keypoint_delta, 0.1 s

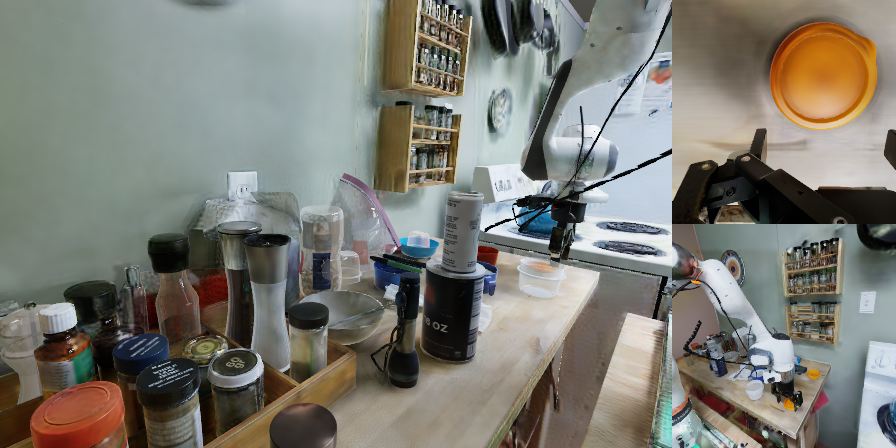R 589 290 883, 0 100 0, 70 0 72, 87. Camera 313, 0 22 98, 100 -2 0

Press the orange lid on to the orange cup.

R500500500497500497503500504
